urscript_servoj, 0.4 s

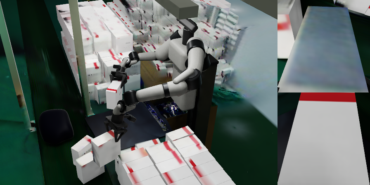R joints 49 50 51 -140 37 20 -64, 340 -242 219, 48 75 -45, 84 -55 -2, 62. L joints -69 55 -63 -81 -46 -45 -51, 509 292 291, 27 9 -96, -33 94 -1, 60. Camera 785 1440 1354, -28 -78 -56, -94 33 0
servoj([0.8506, 0.8732, 0.8826, -2.4439, 0.6403, 0.3431, -1.1098]) # right
rq_move(80) # right
servoj([-1.2067, 0.9593, -1.1073, -1.4123, -0.8022, -0.7924, -0.8944]) # left
rq_move(86) # left

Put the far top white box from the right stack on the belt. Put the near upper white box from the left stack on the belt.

servoj([0.5293, 0.8440, 0.2507, -2.4504, 0.4556, 0.5038, -0.5688]) # right
rq_move(121) # right
servoj([-1.0117, 0.6326, -0.8170, -0.9986, -1.1490, -0.9078, -0.8051]) # left
rq_move(122) # left
